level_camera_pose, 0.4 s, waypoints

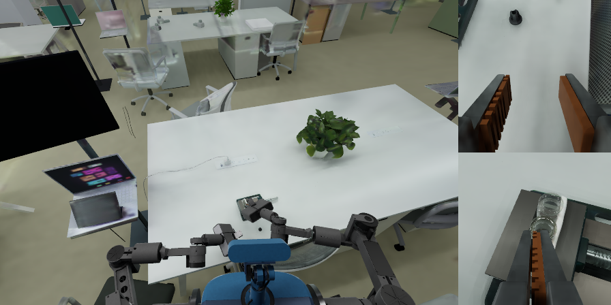R 95 1055 549, -39 70 60, 84 0 55, 0. L 55 1043 367, 62 73 28, 41 0 -91, 27. Camera 1137, 0 75 67, 100 0 0
R524764387461570560584500555000 L514761342562573528541500409027

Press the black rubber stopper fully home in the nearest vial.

R524766387461570560584501554000
